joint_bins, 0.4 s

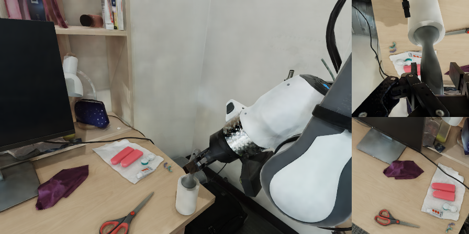R joints -8 13 2 -160 1 210 1, 508 -49 184, 60 -6 -80, 12 99 1, 49. Camera 326 320 527, 51 -74 -44, -80 -59 7

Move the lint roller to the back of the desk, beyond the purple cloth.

129 127 128 128 128 126 128 0
